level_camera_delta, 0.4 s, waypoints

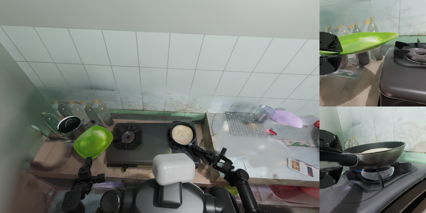R 274 1052 476, -74 30 61, 14 95 -29, 26. L -462 1048 398, -16 42 90, 2 91 -42, 4. Camera 1310, 2 76 64, 100 -3 0

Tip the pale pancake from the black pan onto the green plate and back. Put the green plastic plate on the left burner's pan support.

R500500500500500500474 L522486508496505502496
